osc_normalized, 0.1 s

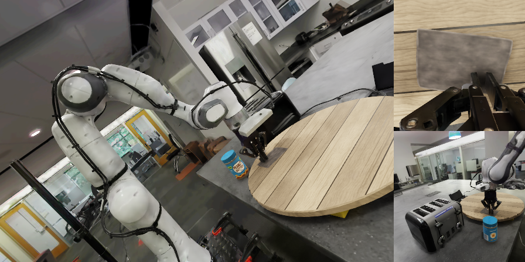R 449 8 71, -3 4 -100, -100 -2 3, 15. Camera 112 -680 432, 27 95 -15, 72 -30 -62

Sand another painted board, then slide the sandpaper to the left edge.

[0.023, 0.018, 0.000, 0.000, 0.000, 0.000, 0.67]
